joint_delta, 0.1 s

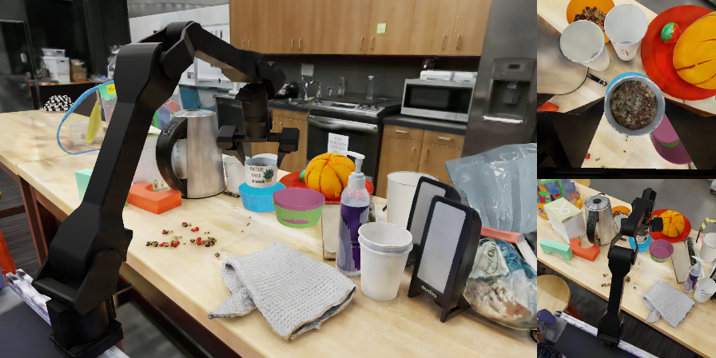R joints 6 122 106 -51 -7 -17, 497 77 115, 37 17 -91, 42 -91 0, 78. Camera -166 -405 357, 78 54 -33, 57 -82 0

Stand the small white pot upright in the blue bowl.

R501511515496502502497
